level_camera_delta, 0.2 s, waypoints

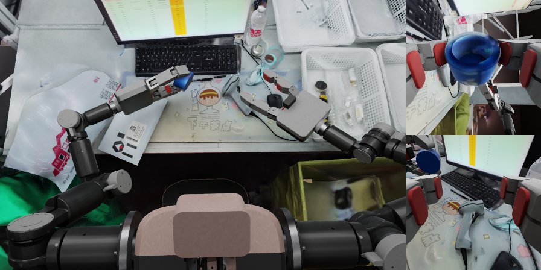R 185 927 431, -68 29 67, 71 2 71, 105. L -60 943 474, 88 8 46, 12 -99 -5, 60. Camera 1121, 0 97 26, 100 0 0

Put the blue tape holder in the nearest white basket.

R444499483508490509501 L531500487495506487485
